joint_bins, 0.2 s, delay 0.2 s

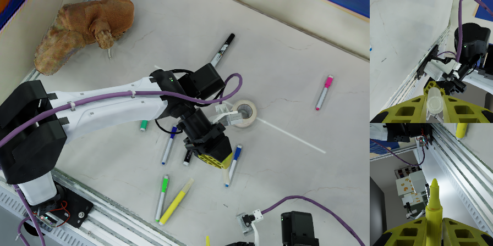R joints 22 80 31 -55 -72 -1, 80 -102 108, -42 86 -29, -8 -35 -93, 14. L joints -31 111 77 -36 67 -33, 263 -31 137, -37 -85 -37, 9 -43 90, 13. Camera 148 2 758, 24 13 -96, 48 -88 0

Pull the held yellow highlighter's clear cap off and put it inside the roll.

128 128 128 128 128 128 0 128 128 128 128 128 128 0
